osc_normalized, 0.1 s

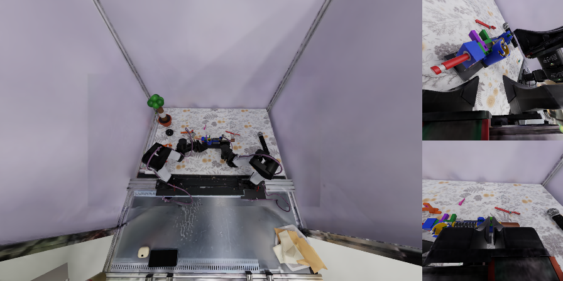R 332 -105 143, 100 -3 -5, -3 -100 5, 8. L 281 55 75, 48 -85 -23, -52 -49 70, 60. Camera -175 -4 972, 50 0 -87, 1 -100 0

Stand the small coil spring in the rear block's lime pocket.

[0.000, -0.001, 0.004, 0.000, 0.000, 0.000, 1.00, 0.000, 0.000, 0.000, 0.000, 0.000, 0.000, -0.37]
